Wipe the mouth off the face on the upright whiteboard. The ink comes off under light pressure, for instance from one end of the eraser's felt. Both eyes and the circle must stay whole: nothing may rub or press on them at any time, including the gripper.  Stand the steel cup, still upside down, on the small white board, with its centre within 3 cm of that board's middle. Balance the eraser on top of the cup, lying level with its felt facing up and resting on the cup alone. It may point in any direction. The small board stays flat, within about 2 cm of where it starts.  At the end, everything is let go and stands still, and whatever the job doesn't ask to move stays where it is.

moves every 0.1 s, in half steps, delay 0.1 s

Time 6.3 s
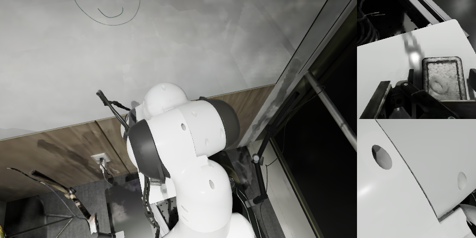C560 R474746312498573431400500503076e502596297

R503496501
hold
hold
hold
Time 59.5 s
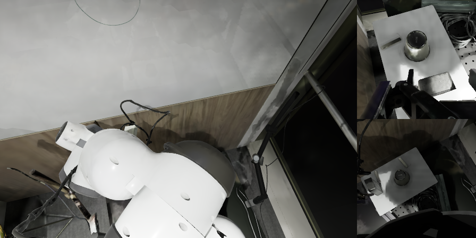C560 R469713317565576495500494400076e496584261

R482490508504474486500
R486490509505478488500
R490492509503480489500
R493492511503482489500
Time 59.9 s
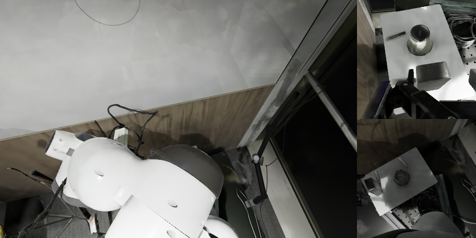C560 R465713316567575502510494401076e493585260

R493492511503482489500
R493492511503482489500
R497490511505486490500
R500490513505490490500
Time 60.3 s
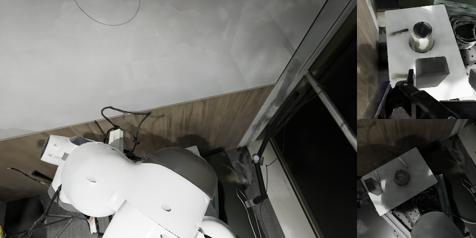C560 R463713316567574505516493401076e492585259

R504490513506492492500
R506490513506494492500
R506490513504494492500
R506490513504494492500
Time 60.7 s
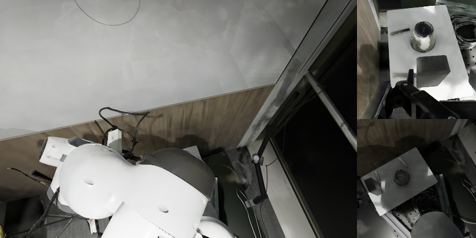C560 R463713316568573507517493402076e491585258

R507492508504494492500
R504494505503496495500
R503496501
hold
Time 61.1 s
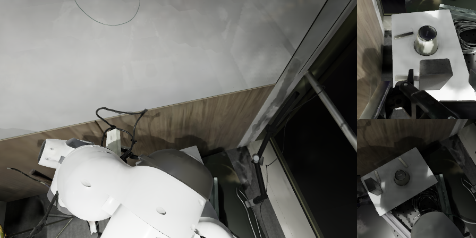C560 R463712317570571509519494402076e490585258

hold
hold
hold
hold
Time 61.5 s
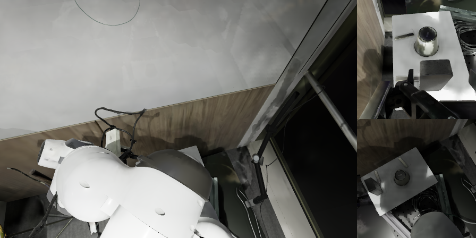C560 R463712317570571509519494402076e490586258

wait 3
R506518500
R513536502500496500500
R520554504501494502500
R524564503501492502500
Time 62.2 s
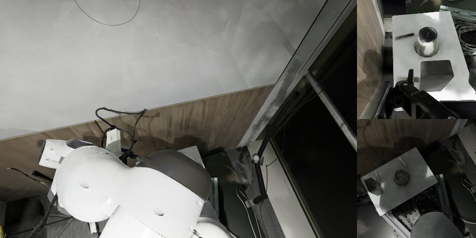C560 R464714318570571510520494402076e489586257

R527564504498492501500
R523556505498494501500
R519546507
R514540506499496503500
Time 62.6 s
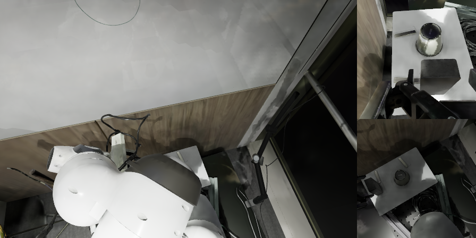C560 R467721318570570513523495403076e486587256

R511538503
R511536501
R511536501497496503500
R510536499497496503500
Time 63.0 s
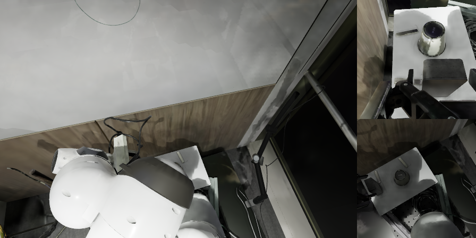C560 R468724319570570514524495403076e483588255

R510530499
R508526498
R505520496
R503518497
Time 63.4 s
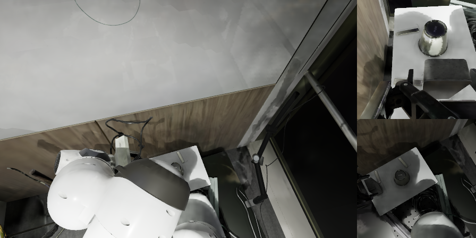C560 R469725319570570515525495403076e482589255

R503518497
R503518497
R503514497
R503510497
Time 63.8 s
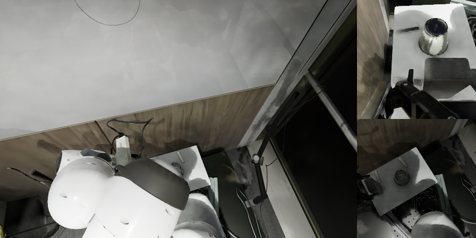C560 R470727319569571514526495403076e482589256

R499506498
hold
hold
hold
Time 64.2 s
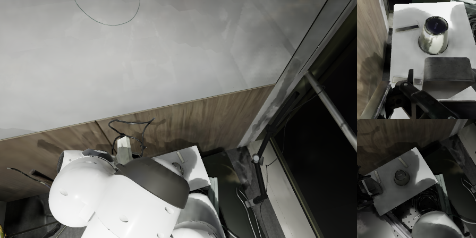C560 R470728319569571514526494404076e482589256

hold
R499498498500502500460
R499498498500502500460
R499498498500502500460
